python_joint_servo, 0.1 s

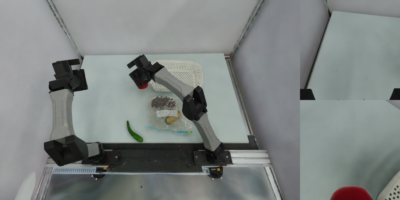R joints 43 133 127 -46 0 -1, 417 80 130, 46 42 -78, 69 -72 1, 60. L joints 15 74 77 -48 5 5, 317 382 246, 70 10 -71, 14 -99 0, 38. Camera -177 1 955, 50 3 -87, 0 -100 -3
right.servo_j([0.751, 2.325, 2.224, -0.801, 0.002, -0.020])
right.gripper.move(0.060)
left.servo_j([0.270, 1.284, 1.338, -0.846, 0.091, 0.087])
left.gripper.move(0.038)

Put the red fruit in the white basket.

right.servo_j([0.692, 2.265, 2.180, -0.792, -0.021, -0.034])
right.gripper.move(0.019)
